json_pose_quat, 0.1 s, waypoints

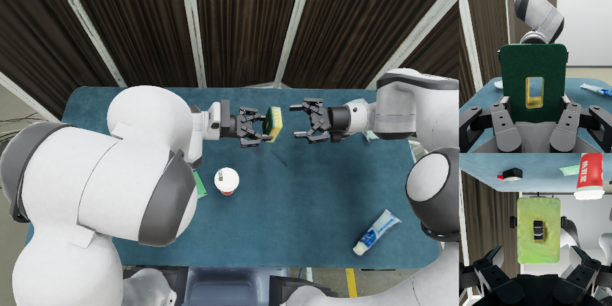R 535 -149 212, -12 99 -8, -99 -12 0, 85. L 522 -76 179, 12 -99 -10, -99 -12 1, 57. Camera 136 12 877, 38 3 -92, 10 -99 1
{"right": {"position": [0.535, -0.149, 0.212], "rotation": [0.450, -0.549, 0.488, 0.508], "gripper": 0.085}, "left": {"position": [0.522, -0.076, 0.179], "rotation": [0.448, 0.555, -0.491, 0.500], "gripper": 0.057}}

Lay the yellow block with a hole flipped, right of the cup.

{"right": {"position": [0.542, -0.192, 0.218], "rotation": [0.400, -0.597, 0.530, 0.450]}, "left": {"position": [0.499, -0.091, 0.171], "rotation": [0.389, 0.610, -0.538, 0.433], "gripper": 0.045}}
